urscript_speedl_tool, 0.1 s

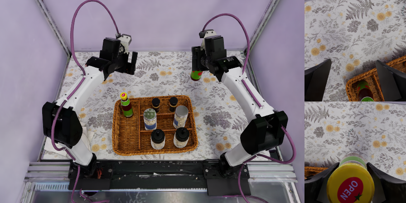R 200 690 605, -11 60 79, 99 1 13, 52. L -143 718 622, 26 63 73, 94 0 -33, 85. Camera 953, -2 86 51, 100 2 0

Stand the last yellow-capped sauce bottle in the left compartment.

speedl(in_tool([-0.040, -0.198, -0.131, 0.42, -0.02, -0.31]), a=5) # right
rq_move(224) # right
speedl(in_tool([0.000, 0.000, 0.000, 0.00, 0.00, 0.00]), a=5) # left
rq_move(0) # left
